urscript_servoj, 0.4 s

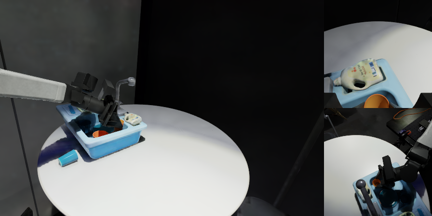R joints 15 139 118 -13 42 27, 627 69 106, 77 -49 -42, -55 -83 -4, 37. Camera 193 -361 431, 82 44 -36, 52 -85 13
servoj([0.2691, 2.4210, 2.0538, -0.2275, 0.7396, 0.4724])
rq_move(126)

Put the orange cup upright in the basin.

servoj([0.2810, 2.4512, 2.0565, -0.2220, 0.7516, 0.4716])
rq_move(255)
